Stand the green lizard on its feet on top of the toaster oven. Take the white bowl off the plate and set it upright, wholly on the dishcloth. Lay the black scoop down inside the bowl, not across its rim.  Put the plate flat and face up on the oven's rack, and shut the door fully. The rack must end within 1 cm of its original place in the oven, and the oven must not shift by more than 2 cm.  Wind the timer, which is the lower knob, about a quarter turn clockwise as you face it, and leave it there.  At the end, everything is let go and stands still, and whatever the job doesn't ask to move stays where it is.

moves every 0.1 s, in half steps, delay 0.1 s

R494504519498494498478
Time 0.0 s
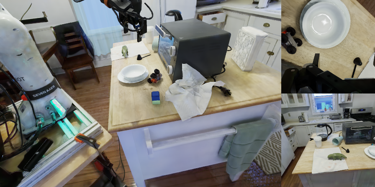C538 R485548415486596526435471570088e393435359

R489510539498488498478
R477520580495478493482
R469528613493468489491
R461538648491458487500
R456544666490452485500
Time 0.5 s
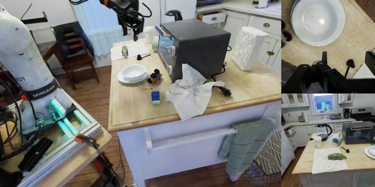C538 R481550426486596522427475563066e395435362

R457548676490450485500
R463548679488450484500
R467548679488448484500
R471548680488448482500
R473550680488446482500
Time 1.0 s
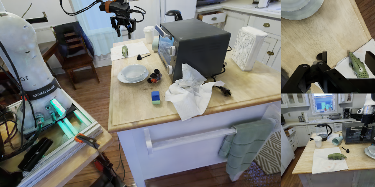C538 R470557458489599512409485538066e401436377

R473552682488446482500
R475558680488448482500
R477564679488450484500
R487570645489460487500
R495574616491468489500
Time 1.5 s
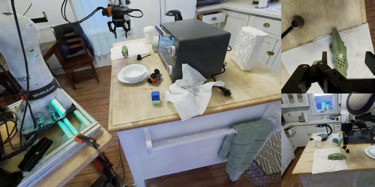C538 R460566489496600503400496507066e407442398

R508554571495480493500
R515532542497490494500
R518510522500494496500
R517496512
R513494508
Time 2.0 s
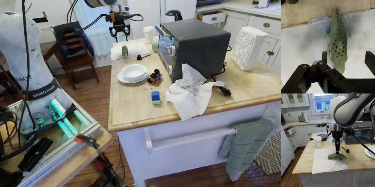C538 R459575500499600499400499498066e410449410

R511494505
R510498503
R508500501
R504502500
hold
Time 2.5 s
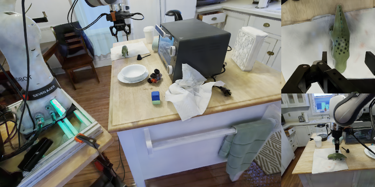C538 R460574501500600500400500496066e410449410

hold
hold
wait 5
R498520498500496500500
R496542496500492500500
R496576496500492500500
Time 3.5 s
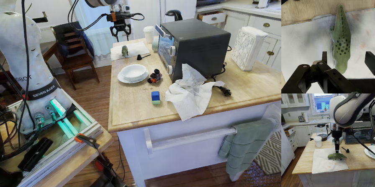C538 R460575501500600500400500495066e411450411

R495600493498494500500
R495596493
R495584495
R494550497
R494522499
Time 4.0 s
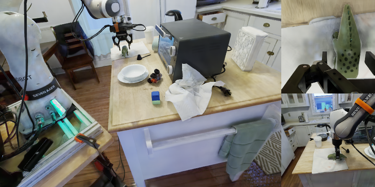C538 R460591500501600499400500492066e414455417

R496502502502498502460
R496492502502498502460
R496492500502500502460
R496494500502500502460
R494494497500500502460
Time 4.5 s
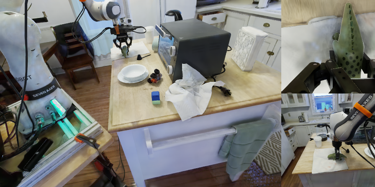C538 R460593501500600499400500491042e414457418

R494494497500500500460
R494494497500500500460
R496496496500500500460
R496496496
R497498494
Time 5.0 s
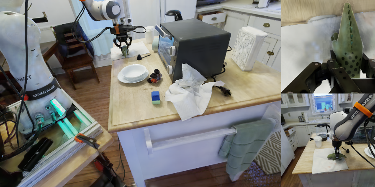C538 R460593501500600500400500491040e414457418

R497500494
R497500494
R498478496
R500458498
R518420482500498500490
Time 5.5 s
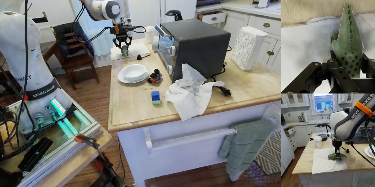C538 R460592500500600500400500491040e414455417

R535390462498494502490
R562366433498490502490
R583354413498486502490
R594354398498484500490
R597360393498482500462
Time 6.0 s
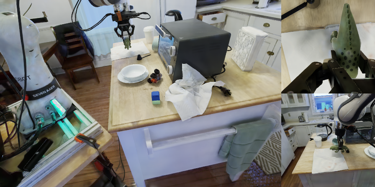C538 R469571494500600501401500486034e412448406

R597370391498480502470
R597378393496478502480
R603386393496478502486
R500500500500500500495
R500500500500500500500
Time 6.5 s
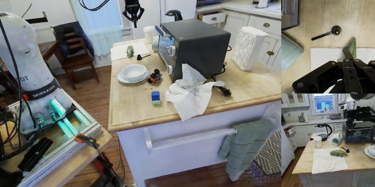C538 R488547474500600501403501475000e410440392

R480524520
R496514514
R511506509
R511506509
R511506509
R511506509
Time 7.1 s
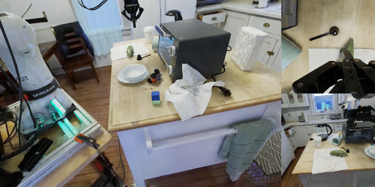C538 R486548474500600501403500474000e410440391

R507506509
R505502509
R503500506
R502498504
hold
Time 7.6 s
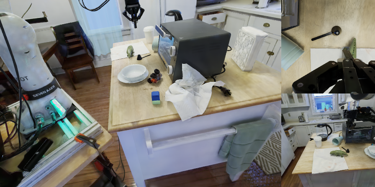C538 R487549475500600501403500475000e410440392

hold
hold
hold
R491510509500504500540
R484520520500510500540
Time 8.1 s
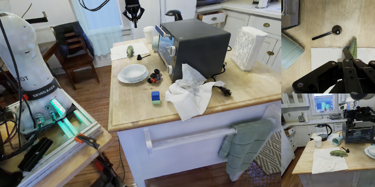C538 R487549475500600501403501476002e410441392

R468542547498520500540
R456560567498528500540
R446580586498534500540
R442590600498538500536
R449594593500536498527
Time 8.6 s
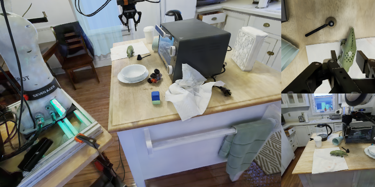C538 R479557484500600500400500490043e411443398

R458592584500534498518
R473584559500524500509
R485576543500518500500
R497550524502510500500
R500526514502506500500
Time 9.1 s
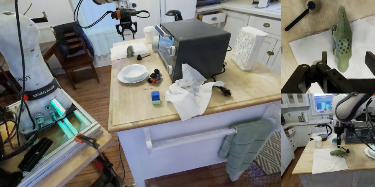C538 R472573497501600499400501507066e413450409

R501508508
R499498506
R499496506
R498498504
hold
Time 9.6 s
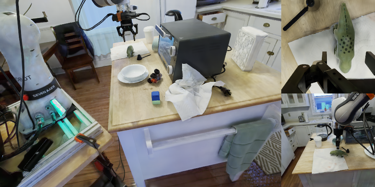C538 R472575498501600499400502509066e414451412

hold
hold
hold
hold
hold
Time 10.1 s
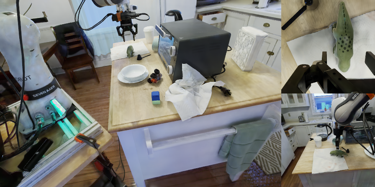C538 R472575498501600499400501509066e414451411

hold
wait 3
R493520491500494502500
R486540482500488502500
R486572482500486502500
R488594482500486502500
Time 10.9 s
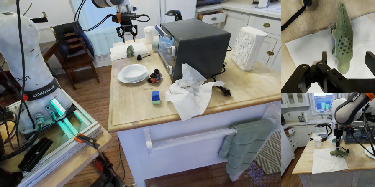C538 R471578497501600500400501508066e415452412

R493594489500490502500
R499584494500492502500
R502552498
R502526500
R504508502500496500460
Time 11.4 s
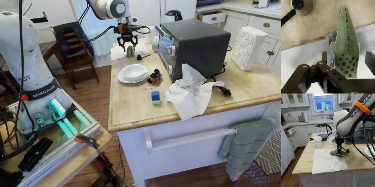C538 R469592495500600499400500504066e417456416

R504498502502496500460
R504498502500496500460
R502498502500496500460
R502498500500496500460
R502498500500498500460
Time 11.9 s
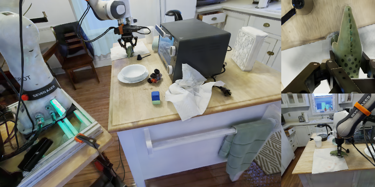C538 R470593496500600499400500503043e418457416

R502500500500498500460
hold
hold
hold
hold
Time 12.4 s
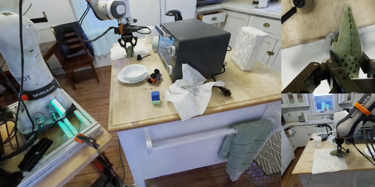C538 R470593496500600500400500502043e417456416

R502478498
R502456498
R517412478500496500490
R527374455498494502490
R545344421498488502490
R558328398496484502490
R564330381496482502490
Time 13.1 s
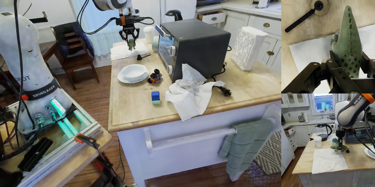C538 R476577493500600501400500499043e416451409

R566338369496480502490
R568352365496478502490
R570362363496476500490
R580376362496476500490
R591384362494476499490
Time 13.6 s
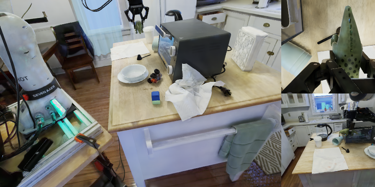C538 R493547472500600502401500486043e412441392

R605402361494474499490
R617416363494474499490
R629442364494474499490
R637460365492476501490
R644484372494476501490
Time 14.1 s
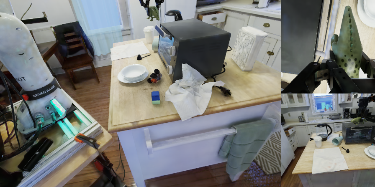C538 R515530446501600502404501471043e414440384

R651502379494478503490
R647518394496478504490
R640526404496480504490
R622534422496484504490
R604538436496486504490
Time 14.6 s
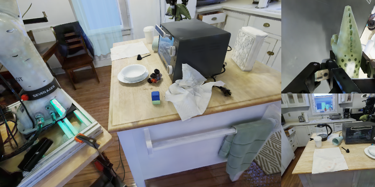C538 R541530422502600502409502458043e426445386

R573546458496490504490
R549550476496492504490
R527542493496496504490
R516530502
R509518505
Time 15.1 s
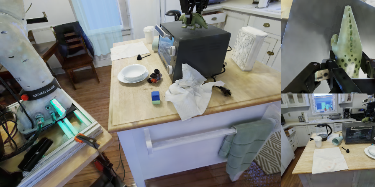C538 R552539414500600500412500452043e436452388

R507512505
R507508505
R507508505
R507508505500500498535
R507506505500500498535
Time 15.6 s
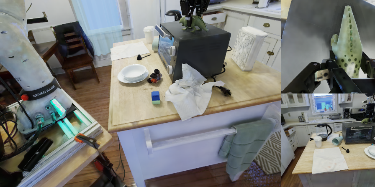C538 R552541414499600499412499452043e437453388

R508506503500502498535
R506504503500502498527
R506504503500502498518
R506504503500502500509
R504504502
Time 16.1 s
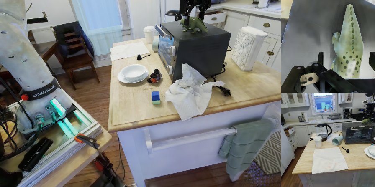C538 R553541414500600500412500452077e437453389

R502504500
hold
hold
hold
hold
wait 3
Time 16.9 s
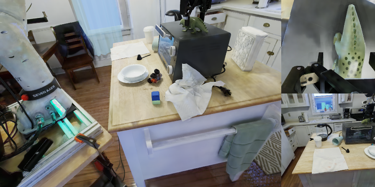C538 R553541414500600500412500452077e438453389

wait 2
R498480500
R498458500
R488426501498496502500
R476402501496494504500
R431396506489480507460
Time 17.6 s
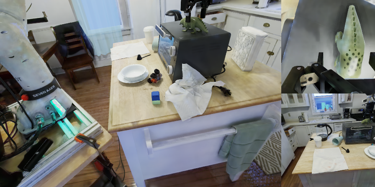C538 R554536415500600500412500452077e437453389

R390398507483468510460
R361428516478458514460
R349458521476452513463
R340504524474448515472
R336540523472442517481
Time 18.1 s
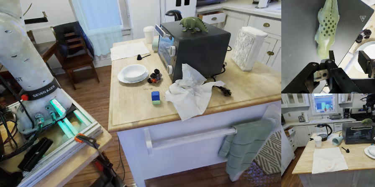C538 R539522420496599490422491438040e429447388

R332574529470438519491
R331596531467434520500
R339612534468432518500
R349620535470432517500
R361626534472432515500
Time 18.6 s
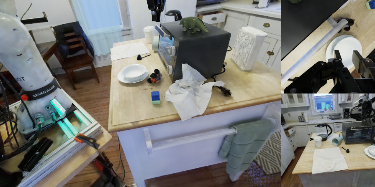C538 R511537429490595469450468419026e419443390

R367628533472434515500
R376632530472434513500
R384638527474436513500
R410628514479446512500
R432616498483456510500
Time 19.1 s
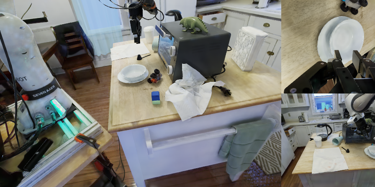C538 R486562438495587451485450414026e416444397

R465572488489470505500
R488536484496480504500
R499506488500486500500
R503494492500488500500
R503492490500488500500
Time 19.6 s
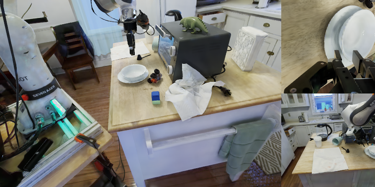C538 R480575438498583445497445417026e418447402

R503492490500488500500
R499492492502492500500
R497492494
R495494493
R496496496
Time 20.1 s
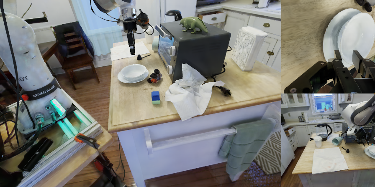C538 R480574438500584445501445416026e417447401

hold
hold
hold
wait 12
R503522490
R505540476
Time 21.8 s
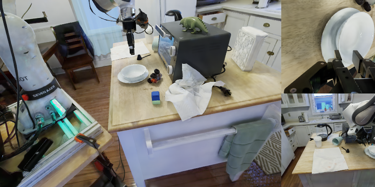C538 R480574437500584446501446416026e417446401

R503568456
R501588440
R499582439
R496568447
R496540467
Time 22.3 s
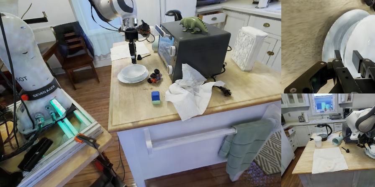C538 R481586430499584446502446416026e420449402

R496516481
R495502491498500496473
R497496494498500496473
R497496494498500496477
R495496495498500496486
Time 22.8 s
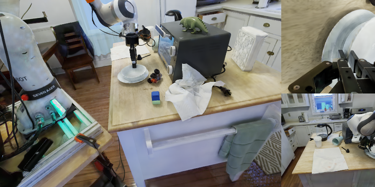C538 R481590427499584445502445416010e422450403

R495496495500500496493
R493496495500500498493
R494496497500500498493
R494496497
R496498498
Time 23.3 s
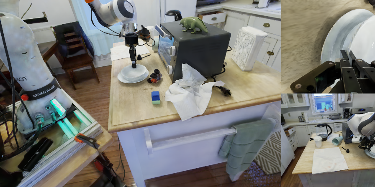C538 R481590427501584445501445416007e421449403

hold
hold
R500480500
R500460500
R500430504
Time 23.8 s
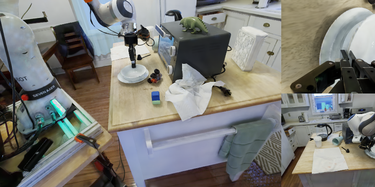C538 R480590427501584445501445416006e420448402

R497404506500496502493
R484402536498480502494
R470412565498464504494
R451438609496442504494
R439460640494424503494
